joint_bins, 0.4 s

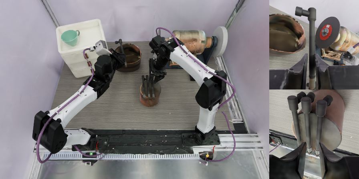R joints 32 109 107 -76 -13 33, 289 -58 180, 6 30 -95, 1 -95 -30, 25. L joints -33 74 56 10 -19 -41, 382 99 290, 96 -23 -13, -11 -78 62, 11. Camera -175 30 909, 49 2 -87, -4 -100 -4

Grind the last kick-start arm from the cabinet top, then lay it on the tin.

125 136 148 137 104 119 122 107 103 64 190 123 111 0
